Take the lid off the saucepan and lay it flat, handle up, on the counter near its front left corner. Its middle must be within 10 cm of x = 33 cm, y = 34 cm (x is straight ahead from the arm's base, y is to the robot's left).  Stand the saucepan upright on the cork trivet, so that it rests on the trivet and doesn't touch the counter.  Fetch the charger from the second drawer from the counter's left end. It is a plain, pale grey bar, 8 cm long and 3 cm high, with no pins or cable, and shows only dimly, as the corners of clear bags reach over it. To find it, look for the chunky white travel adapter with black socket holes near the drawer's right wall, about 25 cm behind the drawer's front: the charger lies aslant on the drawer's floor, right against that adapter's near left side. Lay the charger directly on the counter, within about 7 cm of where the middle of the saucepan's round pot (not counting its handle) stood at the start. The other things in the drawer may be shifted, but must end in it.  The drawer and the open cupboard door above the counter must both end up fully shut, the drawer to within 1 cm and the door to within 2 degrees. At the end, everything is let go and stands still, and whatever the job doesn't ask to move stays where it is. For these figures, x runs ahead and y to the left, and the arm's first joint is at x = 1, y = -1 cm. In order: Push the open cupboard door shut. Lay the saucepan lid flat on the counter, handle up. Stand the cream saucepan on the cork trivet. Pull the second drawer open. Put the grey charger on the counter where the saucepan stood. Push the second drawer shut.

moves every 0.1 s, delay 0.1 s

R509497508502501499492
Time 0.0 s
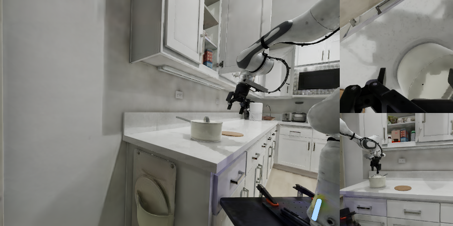C503 R595508452473596498408474472087e638425336

R518494515505501499492
R535489529509502497480
R548485540512502496486
R559480549514503495472
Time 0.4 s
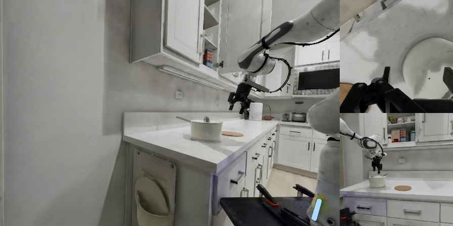C503 R600507456474597504407476473071e639425336

R565477554516503494482
R566475557516503494466
R566475558517502494475
R564473557517501495468
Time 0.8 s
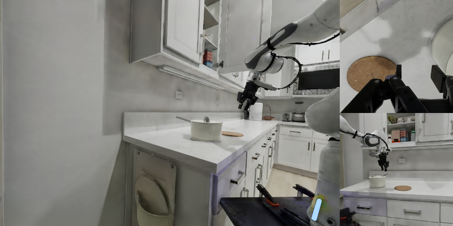C503 R619500470479595521405485474040e639425336

R563471555518500497478
R561467552519499499474
R558463549520498501484
R554458546522497505487
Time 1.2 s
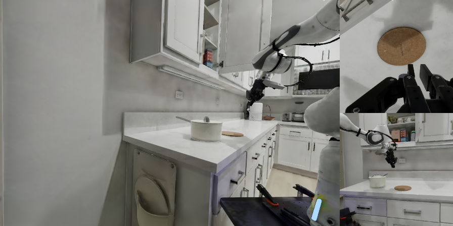C503 R640491486481589542404493473005e641425339

R552455543523496507495
R550452541524495508500
R548449539525494509500
R546446538525493510500
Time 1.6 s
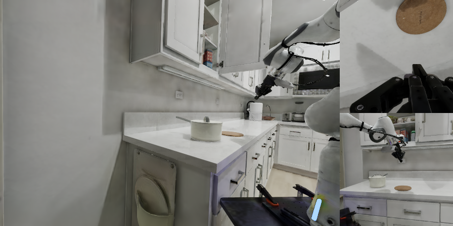C503 R656477496472574561406491468000e645425341

R545444537526492510500
R544441536527492511500
R543440535527491511500
R541438533527490511500
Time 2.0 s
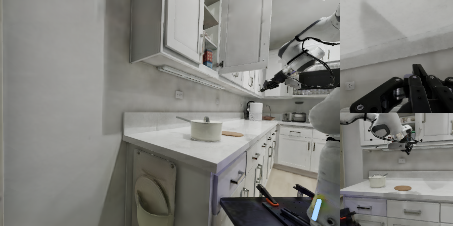C503 R669463503461553575409489461000e649426345

R542436533528489511500
R542435533528489510500
R543436534528490509500
R543438536527491507500
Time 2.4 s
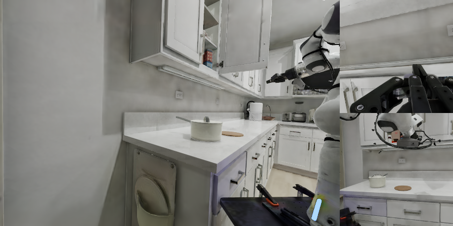C503 R684442508446515583416486447000e649427359

R542443539526492505500
R539454539523492504500
R537463538520492504500
R531474533516492503500
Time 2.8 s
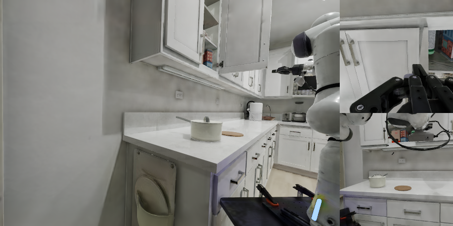C503 R695424514441487580420492440000e646431379

R525478526513493502500
R517483518508494501500
R510484511505494500500
R504487506503495500500
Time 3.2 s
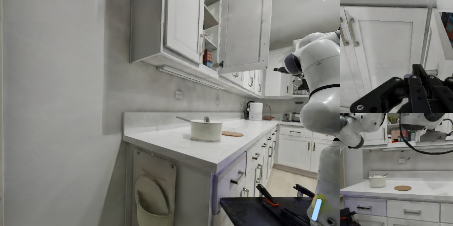C503 R704418521439473575423499437000e652441394

R501490503501496500500
R500493501500496500500
R500494500500497500500
R500495500500497500500
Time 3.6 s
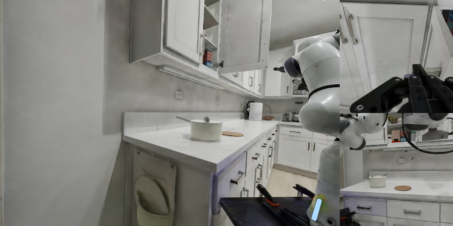C503 R704417522438473574423500436000e654443396

R500495500500497500500
R501497500
hold
hold
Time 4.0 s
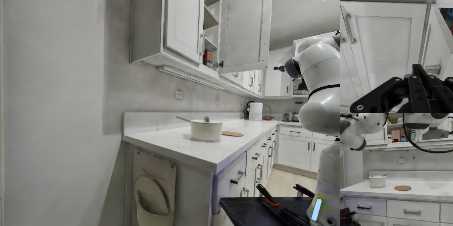C503 R704416522437473573425499434000e655443397

hold
hold
R499498499
hold
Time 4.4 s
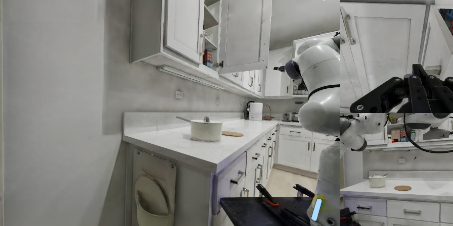C503 R704416523436473572425500434000e656444398

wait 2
R488497507503499502500
R475494515505499505500
R471494517505499505500
R465494521506499505500
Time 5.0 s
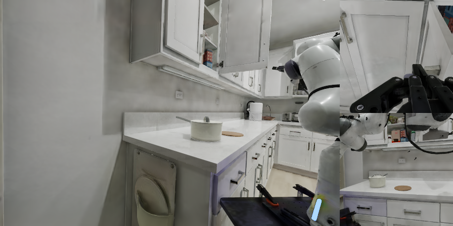C503 R699414525435469569428499431000e655445398

R465494523507501506500
R473495519507502505500
R474497508505502504500
R474499496504502503500
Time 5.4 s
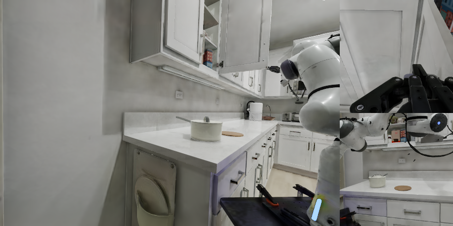C503 R689412530434463565430499428000e652444399

R472499481503501503500
R468499470503501502500
R472500473
R466501469501500500500
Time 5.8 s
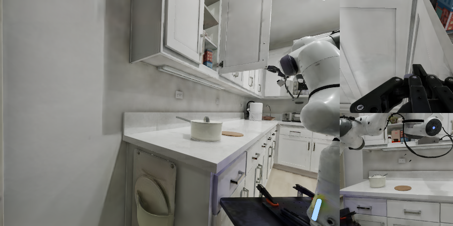C503 R683411527434460563431500428000e648440395

R462504467499499500500
R462507467
R458507466499500499500
R456508465498500499500
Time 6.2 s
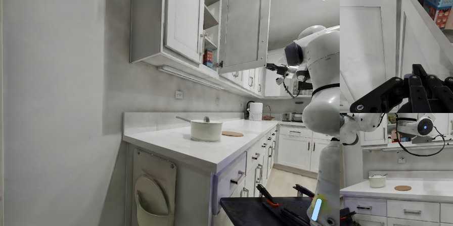C503 R674410519431461561434500425000e645434385

R454509465498499498500
R451510466
R448511467498499498500
R446512469
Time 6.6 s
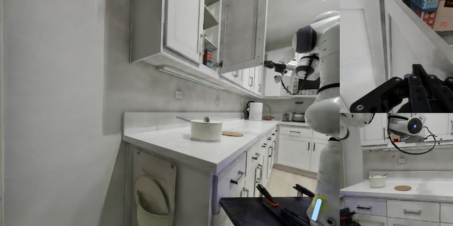C503 R663409511429463560435500424000e644428371

R444512470498498498500
R442513472498498497500
R442514474498498497500
R441515477498498496500
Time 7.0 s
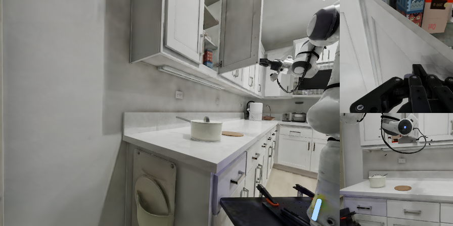C503 R649408505427465559437499422000e645426359

R441516479498498496500
R441516481498498495500
R440517484498497495500
R439517487498497494500
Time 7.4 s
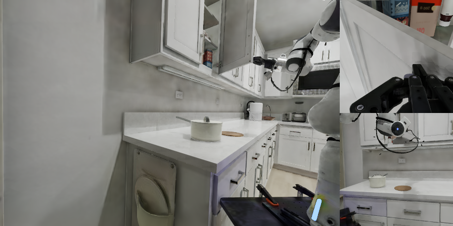C503 R634407502425466557440498420000e646425351

R439517489498497494500
R439518493498498494500
R440518495498498493500
R440518497499498493500
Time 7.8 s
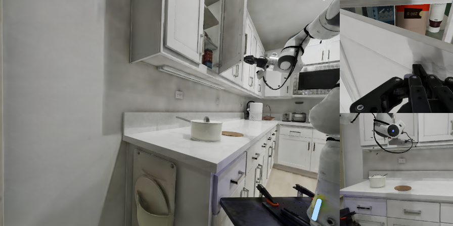C503 R619407501423469555442498418000e645425348

R441517501499498493500
R442517504499498493500
R443516507499498494500
R445514512499498494500
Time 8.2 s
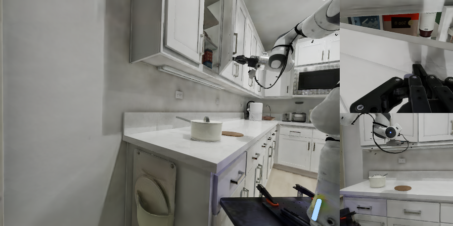C503 R605408501420472553445498416000e644425349

R446513518499498494500
R446512522499498494500
R446511527499498494500
R444511531498498494500
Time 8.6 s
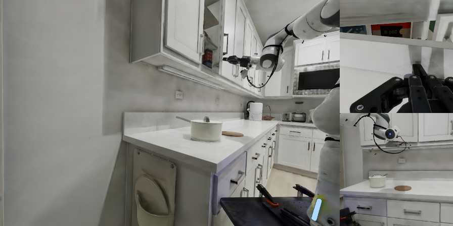C503 R593409504417475550448499414000e641425353

R446511532498499494500
R457511528498500495500
R464510526498500496500
R471509523498500496500
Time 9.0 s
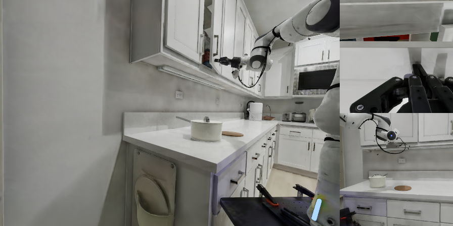C503 R579410511415478548451500413000e636425361

R475507520498500496500
R477506518498500497500
R479507516498501497500
R481507514498501497500
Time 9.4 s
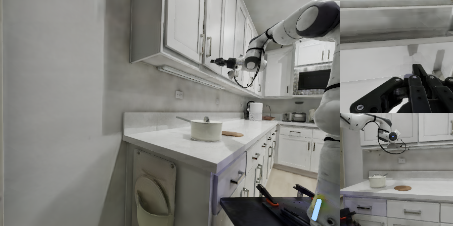C503 R574410516414480547453500412000e633426367

R483507512499501497500
R484507511499501497500
R484507510499501497500
R484507510499501497500
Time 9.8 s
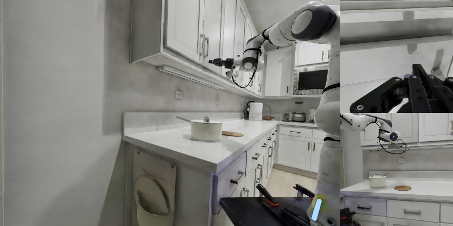C503 R572410518413480546453500412000e632427369

R486507508499501497500
R488507506499502497500
R490508505499502498500
R491508504499502498500
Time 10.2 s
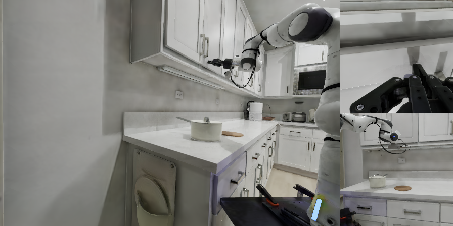C503 R570410519413481546453500412000e631427371

R491507503499502498500
R491507503499502498500
R492506502
R495505502
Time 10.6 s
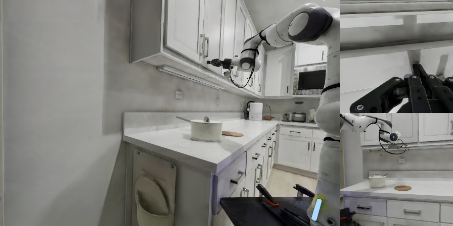C503 R569410520414481547452500412000e631427371

R495505501
R500505497
R506504492
R516504483
R525504473
R528512464497500494500
R527521456495501490500
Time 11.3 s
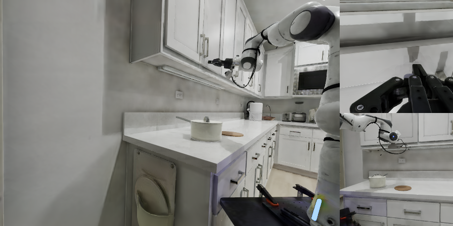C503 R573410518414482548451500413000e633426367

R515539453490502484514
R504554451487503479509
R494565451484503476512
R489570451483504474500
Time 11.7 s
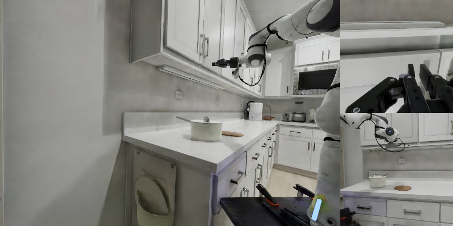C503 R576419510414500552448499414011e637425358

R489570453483506475512
R491569455483508476507
R493568457482510479512
R495567458481512481506
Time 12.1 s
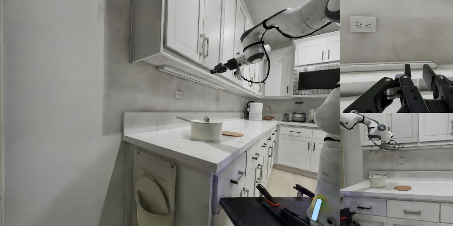C503 R570439499423533555441497420024e638424348

R496566460481515483508
R497564462481517484500
R498563463481519485507
R499562464481520485505
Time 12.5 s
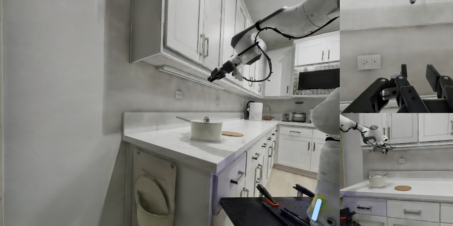C503 R566456491439555557428491431033e635425341

R501561465482522486508
R502560467482524487505
R503559468482525488508
R504559469482526488500
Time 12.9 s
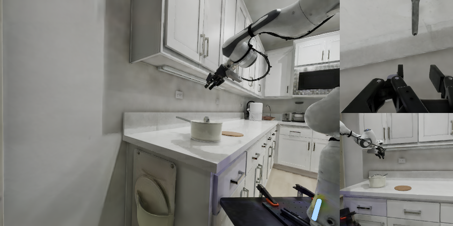C503 R561470483458571556414487451041e629425337

R506559469481527488509
R507559469480527488500
R509558469480527487508
R509557470480527487500
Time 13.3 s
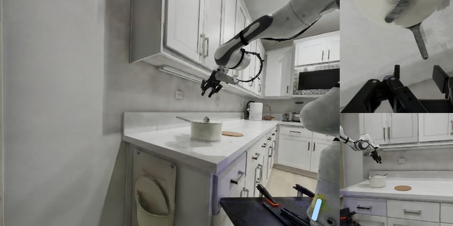C503 R557486476477583550403487478051e622426335

R509551473481526487507
R507547477482525488500
R508539482485520489500
R508533486487516491500
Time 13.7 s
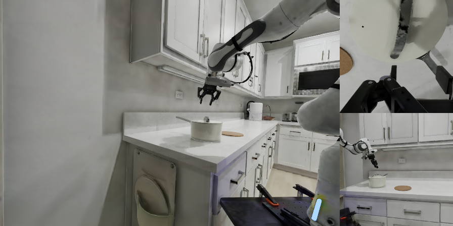C503 R556497469493591541400492501058e617427337

R510525490490512492500
R512520492492508493500
R513515494493505493500
R514512494495503493500
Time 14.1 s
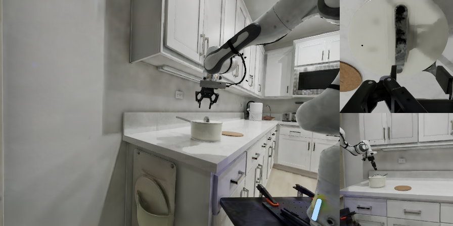C503 R554503467499594534401494513058e616426341

R514510494496502494500
R514509494496502494500
R514509493496501494500
R514509493496501493500
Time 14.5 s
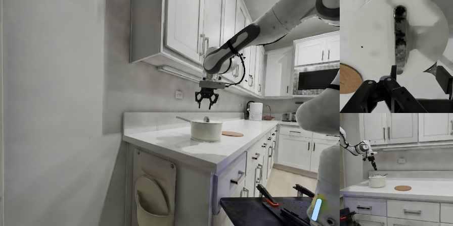C503 R555503467500594533401495514058e616426342

R512508495497501494500
R508505497498501496500
R504503498
hold
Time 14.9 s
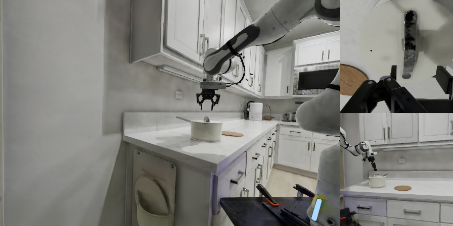C503 R558505466505595531401500515058e615426343

hold
hold
hold
R501514505500500501493
R503528511500500500493
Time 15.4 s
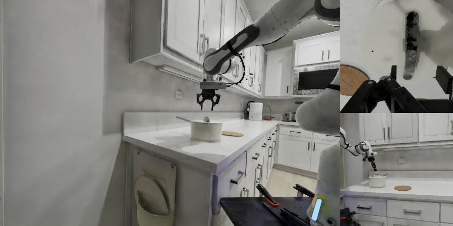C503 R558505466505595530401501515056e616426344

R502529511500499501495
R501531512
R499530512
R499529511502499502500
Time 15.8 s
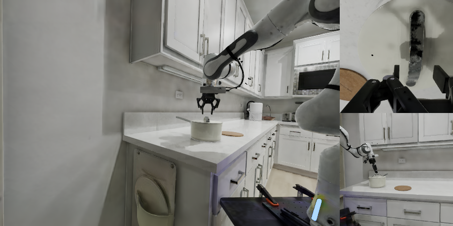C503 R559513469506596528401502515051e617426349

R499528509503500501500
R498521506503500501500
R498514504502499502500
R498508502502499502460
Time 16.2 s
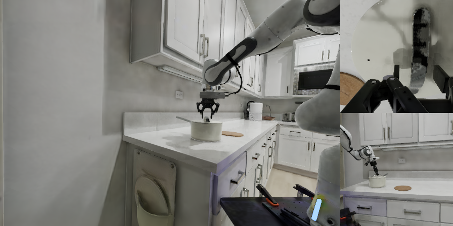C503 R559518470506596528401502516051e618426353

R499505502503499502460
R499504501503499501460
R499504501503499501463
R500504500502499501473
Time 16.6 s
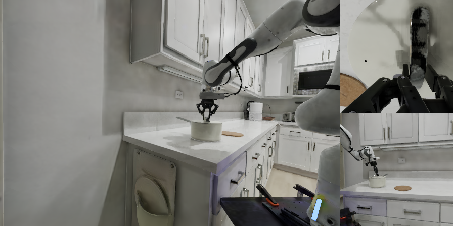C503 R559519471505596529401501515021e618426354

R501503499502500500479
R501503499501500500479
R501503498501500500479
R502503498
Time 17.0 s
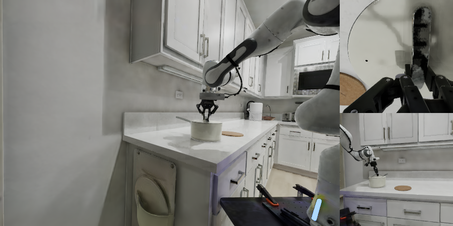C503 R559519471505595530401500515021e618426354

R502503498
R502503498
R502503498
R502493497
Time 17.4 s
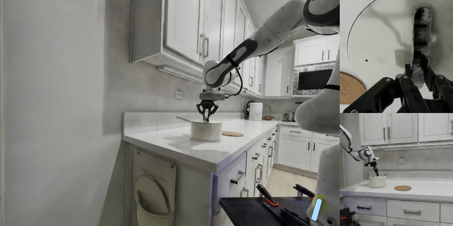C503 R559519472504595531401500515021e618426353

R502484497
R502475497
R501465497
R500466498
R498469498
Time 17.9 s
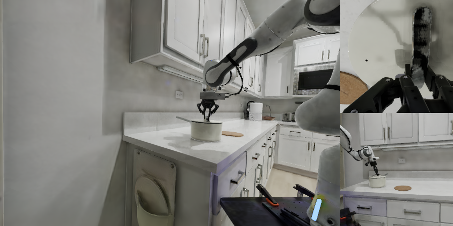C503 R560517471505595531401500517021e617426352

R497474499
R497478499
R497480499498498500490
R497480499498498500490
